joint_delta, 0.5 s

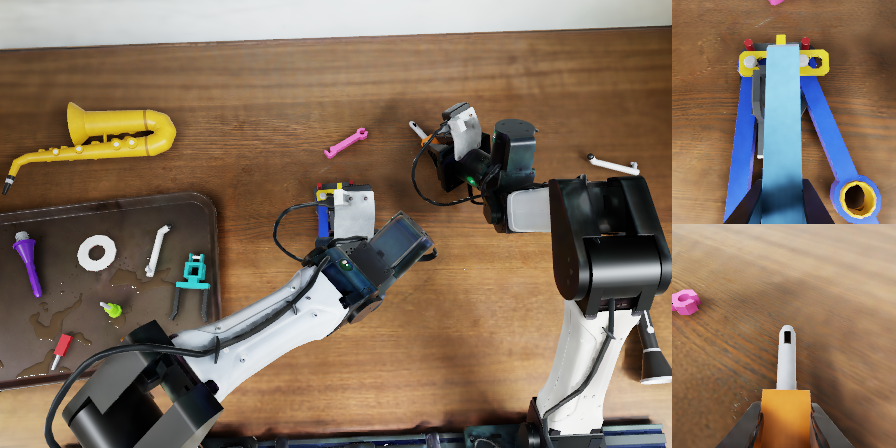R joints 1 126 57 35 -29 -12, 504 -157 25, 72 49 -49, 54 -84 -5, 22. L joints -52 97 61 -28 -31 -46, 304 4 107, 62 3 -78, 5 -100 -1, 17. Camera 27 35 890, 36 -1 -93, -4 -100 0

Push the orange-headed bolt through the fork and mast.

R470436483338249266487 L500514478504515488485
